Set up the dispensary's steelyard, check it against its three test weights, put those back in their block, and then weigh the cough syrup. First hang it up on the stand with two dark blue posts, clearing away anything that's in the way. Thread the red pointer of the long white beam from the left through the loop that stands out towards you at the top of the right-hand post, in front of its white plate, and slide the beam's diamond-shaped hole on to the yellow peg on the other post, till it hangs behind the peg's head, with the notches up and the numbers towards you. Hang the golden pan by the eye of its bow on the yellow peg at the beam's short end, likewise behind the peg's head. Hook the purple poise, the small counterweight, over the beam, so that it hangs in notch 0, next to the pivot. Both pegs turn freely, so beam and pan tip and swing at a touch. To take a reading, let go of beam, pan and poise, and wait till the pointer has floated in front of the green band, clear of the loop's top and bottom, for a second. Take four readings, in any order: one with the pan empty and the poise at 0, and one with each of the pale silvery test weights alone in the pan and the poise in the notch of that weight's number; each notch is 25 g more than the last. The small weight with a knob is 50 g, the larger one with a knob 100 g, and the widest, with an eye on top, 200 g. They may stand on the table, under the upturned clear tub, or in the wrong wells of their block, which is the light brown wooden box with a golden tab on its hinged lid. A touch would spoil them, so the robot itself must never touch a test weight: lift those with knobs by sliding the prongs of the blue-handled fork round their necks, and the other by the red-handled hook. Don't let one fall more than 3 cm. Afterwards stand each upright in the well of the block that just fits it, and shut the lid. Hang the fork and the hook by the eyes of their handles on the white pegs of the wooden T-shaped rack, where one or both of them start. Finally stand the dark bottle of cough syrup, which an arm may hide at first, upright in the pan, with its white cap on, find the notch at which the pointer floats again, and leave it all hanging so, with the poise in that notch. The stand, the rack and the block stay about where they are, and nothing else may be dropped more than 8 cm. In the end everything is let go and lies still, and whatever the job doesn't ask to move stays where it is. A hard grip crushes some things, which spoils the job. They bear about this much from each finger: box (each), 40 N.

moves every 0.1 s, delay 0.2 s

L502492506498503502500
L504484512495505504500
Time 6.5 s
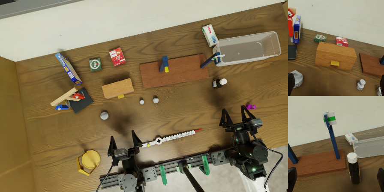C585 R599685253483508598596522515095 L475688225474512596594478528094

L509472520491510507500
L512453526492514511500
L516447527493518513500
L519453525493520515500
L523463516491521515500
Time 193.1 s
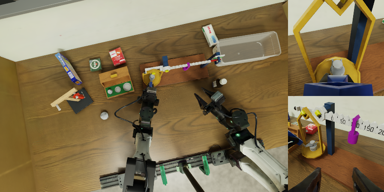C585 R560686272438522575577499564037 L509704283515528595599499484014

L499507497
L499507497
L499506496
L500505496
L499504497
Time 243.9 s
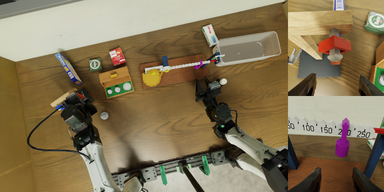C585 R564691285469520593595499531036 L425697262462572558584500555045

R494495477500482498500 L498494505503499501500
R495499479499484498500 L498491505503499502500
R497503481499487498500 L499492504503499502500
R499502483499489498500 L499493503
R499503485499490498500 L500494503
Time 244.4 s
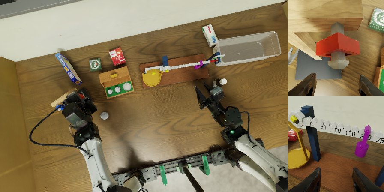C585 R561685278450520584586500551036 L424700263462573557583500555045

R501504487500492498500 L501496502
R501504487500492498500 L501496502
R502506486499492497500 L501496501
R502507487499493497500 L501497500
R502506490500496498500 L500497500
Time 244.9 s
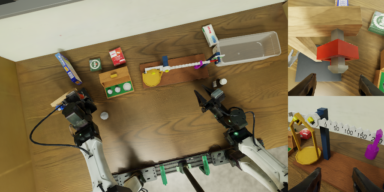C585 R560684275441521578580501560036 L424699264461572557583500556045

R503508493500498498500 L500497500
R505509495 L500497500
R505509495 L501497500
R506509495 L500497500
R505506497 L500497500
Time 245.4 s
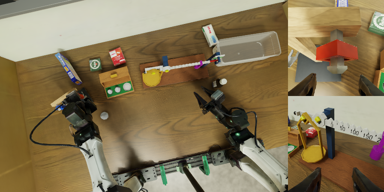C585 R559684273438521576577501563036 L424699264461572557583500556045

R503503499 L500498500
hold
hold
hold
hold
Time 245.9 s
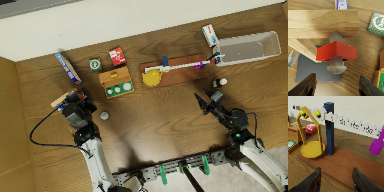C585 R560686272439523576578499563036 L424698264461572558583500556045

hold
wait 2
L497505503
L495509507499499499500
L494513508
L494515508
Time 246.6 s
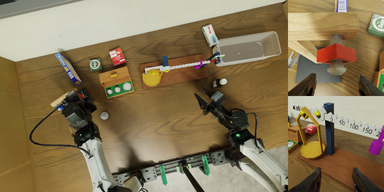C585 R560685272439522576578499563036 L424698264461571559583500556045

L493516509
L493514510
L492513511
L492513511
L492514510
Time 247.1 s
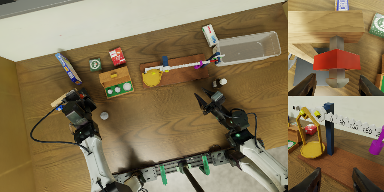C585 R560685272439522576578499563036 L423701266461572558583500556045

L493513509
L494511507
L495510506
L495508506
L495508505
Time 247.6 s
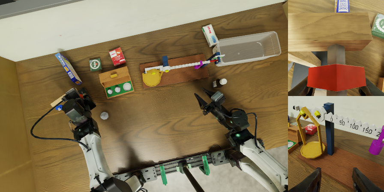C585 R560685272439522576578499563036 L422702268461572558583500556045

L495509505
L496509505
L497508503
L498504501
hold
hold
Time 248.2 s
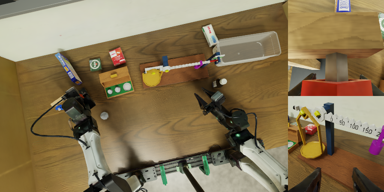C585 R560685272439522576578499563036 L421704269461573557582500557045

hold
hold
hold
L500501500500499500460
L500501500500499500460
L500501500500499500477
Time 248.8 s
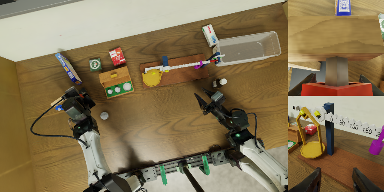C585 R560685272439522576578499563036 L421704269461572557582500557024

L500501500500500500487
L500501500500500500487
L500501500500500500487
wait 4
L501499498
L502497497
L502497497
L502497497
L502497497
L502497497
L501497497
L501497498
L501497498
L501497498
L501497499
L501497499
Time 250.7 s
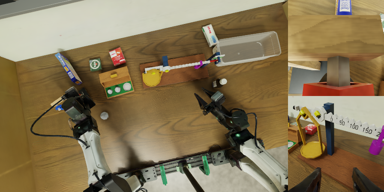C585 R560685272439522576578499563036 L421704269461573557582499557014

L500497499
L500498500
L500498500
hold
hold
hold
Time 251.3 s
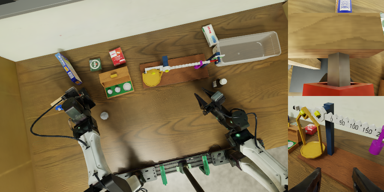C585 R560685272439522576578499563036 L421704268461573556582500557014

hold
hold
hold
hold
hold
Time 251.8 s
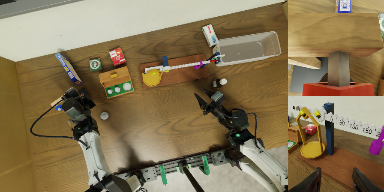C585 R560685272439522576578499563036 L421704268461573557582500557014

L501499499
L502499497
L503498496
L504497495
L503498497
L501499499
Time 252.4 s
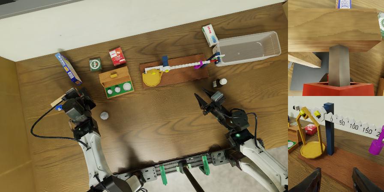C585 R560685272439522576578499563036 L422703267461573557582500557014

hold
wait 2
L504500495
L507500491
L510499487
L511498486
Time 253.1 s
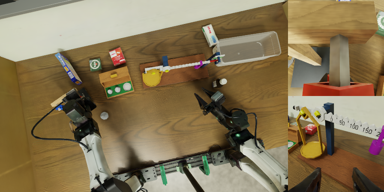C585 R560685272439522576578499563036 L423703265461573556582500557014

L517498479
L522498472
L517497480
L516485478503503502490
L519477471505505503490
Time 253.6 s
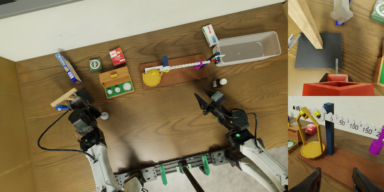C585 R560685272439522576578499563036 L430702255461572557582499557014

L525469461507509504490
L528464459509512505490
L527484462508513505490
L527504467507514504490
L526519471504514502490
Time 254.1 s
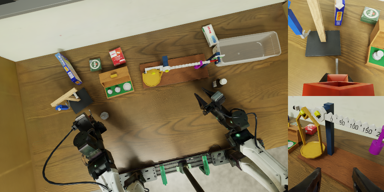C585 R560685272439522576578499563036 L438688239459561568585499552014

L524528475503513502490
L521530480504513503490
L521536481503512502490
L516528488501510500490
L516526490501510500490
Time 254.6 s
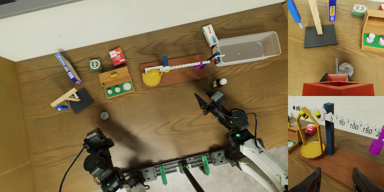C585 R560685272439522576578499563036 L446698227463553577590500543014

L514523490503509501490
L516526487502509500490
L515523490501508500490
L510516502501508500490
L507512510501507500490
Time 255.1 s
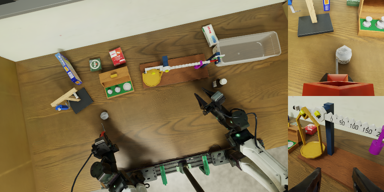C585 R560685272439522576578499563036 L450707221467550580593500538014

L505513511500506498490
L506515509498505496490
L506512509498504496490
L505509508498504497490
L503507508498502497490
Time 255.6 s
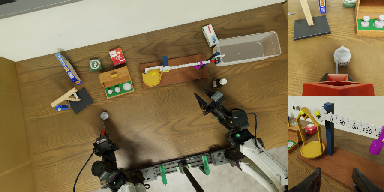C585 R560685272439522576578499563036 L449709224469547583594502534014

L500506509498501497490
L499504509
L498502507
L497499506
L497498506
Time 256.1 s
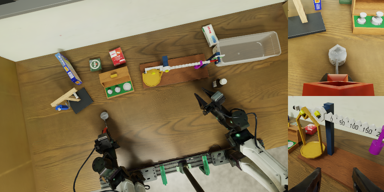C585 R560685272439522576578499563036 L450712226471549582595501533014

L498498506
L497495506
L497494505
L498496503
hold
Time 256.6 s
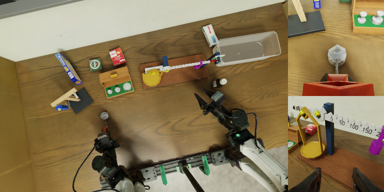C585 R560685272439522576578499563036 L450711227472549582595500533014

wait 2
L500500501
L500501502500501499490
L500501502
hold
L500498501
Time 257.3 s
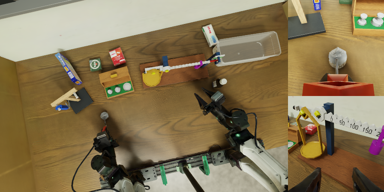C585 R560685272439522576578499563036 L450712228472550582595500532014

L501498501
L501498501
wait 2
L499499505500501500490
L497499508499502499490
L496500509
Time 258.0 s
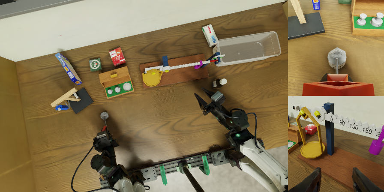C585 R560685272439522576578499563036 L450711228473549583595499532014

L498501506
L500502505
L499501507499502499490
L497501508
L497501508498502499490
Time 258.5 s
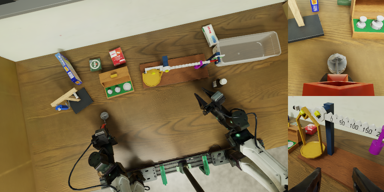C585 R560685272439522576578499563036 L448711231475550583595499530014

L500502505
L501502502
L503504499
L503505499
L502504499
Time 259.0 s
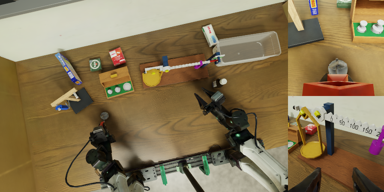C585 R560685272439522576578499563036 L447710234476550583596498529014

L502504499
L502504499
L501502500
hold
hold
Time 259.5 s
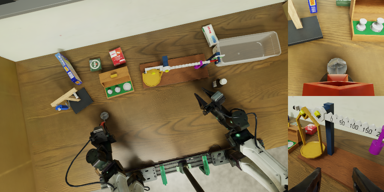C585 R560685272439522576578499563037 L447711233477551583596498529014

hold
hold
L499495500501500501490
L499490501503499503490
L498485501504499504490
